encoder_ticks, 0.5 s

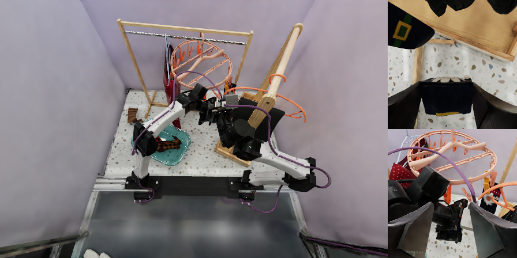R joints 69 63 73 5 59 -14, 240 -85 477, 98 18 13, 18 -98 1, 51. L joints -44 116 116 -46 27 46, 347 -97 241, 13 -76 -64, -97 5 -26, 68. Camera -169 8 973, 49 0 -87, 1 -100 1
2838,2763,2878,2106,2715,1892,51,1552,3370,3370,1523,2356,2566,68

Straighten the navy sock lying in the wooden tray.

2838,2763,2880,2103,2715,1892,52,1509,3437,3451,1398,2300,2859,28
